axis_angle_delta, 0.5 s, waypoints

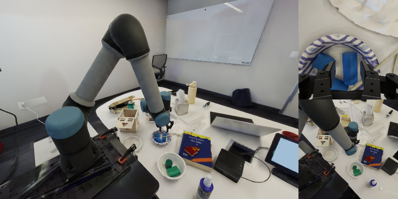R 512 -73 78, 4 1 -100, 53 -85 2, 36. Camera -24 -466 663, 63 63 -45, 70 -71 -2

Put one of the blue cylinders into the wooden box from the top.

position: -0.3 -0.5 -2.9; rotation: -0.11 0.98 -0.17 2.3; gripper: 3.2
